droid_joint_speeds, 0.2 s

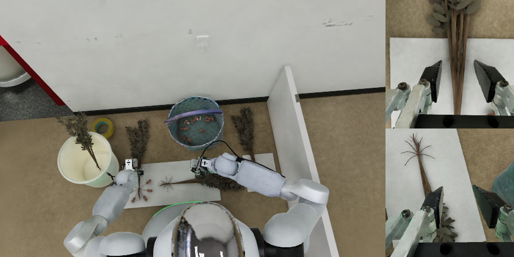R joints -33 55 -41 91 14 -34 -20, 393 10 167, 24 48 -85, 96 -26 13, 37. L joints 49 -53 16 -66 -64 28 -19, 435 315 27, 37 -1 -93, -2 -100 1, 41. Camera 22 17 1636, 37 -2 -93, -9 -100 -2

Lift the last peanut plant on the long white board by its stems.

[-0.60, -0.43, 0.68, 0.70, 0.48, 0.27, 0.77, 0.62, -0.02, -0.03, 0.03, 0.11, 0.04, -0.06, 0.08, 0.66]
